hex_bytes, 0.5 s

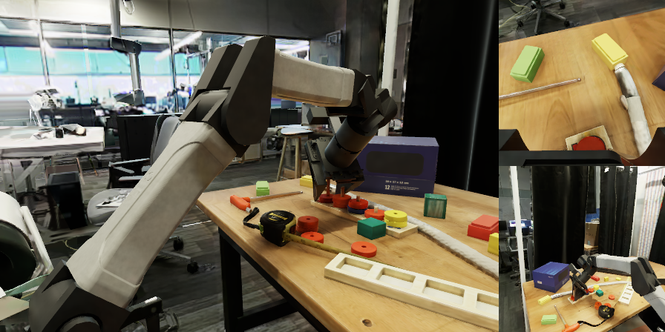R 162 207 668, -19 67 71, 97 3 24, 48. Camera 234, 0 20 98, 100 2 0

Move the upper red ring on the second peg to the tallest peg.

9D47CC62D73489A729594
